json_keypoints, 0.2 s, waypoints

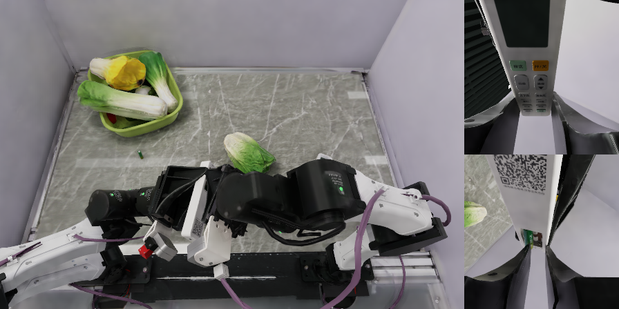R 77 28 420, 38 65 -66, 12 67 73, 20. L 89 43 399, -14 -86 49, -10 -48 -87, 35. Camera -186 11 961, 51 -3 -86, -2 -100 3
{"right": {"points": [31.2, -49.1, 499.3, 74.5, 15.0, 405.4, 79.3, 41.8, 434.3]}, "left": {"points": [106.1, 146.4, 339.6, 86.4, 30.0, 374.6, 91.8, 56.6, 422.6]}}

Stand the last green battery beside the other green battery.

{"right": {"points": [33.8, -57.5, 501.6, 80.5, 4.5, 408.0, 85.4, 31.3, 436.5]}, "left": {"points": [105.8, 145.6, 338.4, 86.4, 38.4, 389.5, 88.1, 48.2, 406.8]}}
